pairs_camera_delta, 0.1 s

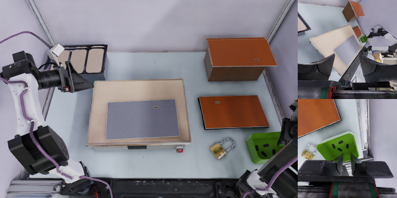R 536 177 885, 11 23 97, 96 23 -16, 24. L -228 -55 796, 81 -22 55, 57 9 -81, 85. Camera 937, -2 -54 -84

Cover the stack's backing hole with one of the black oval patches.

R: position x=-1 y=+1 z=+3 rotation rx=+0.0 ry=-0.2 rz=-0.2 grip=-1 | L: position x=-2 y=-1 z=+2 rotation rx=+0.5 ry=-1.0 rz=+0.0 grip=+1
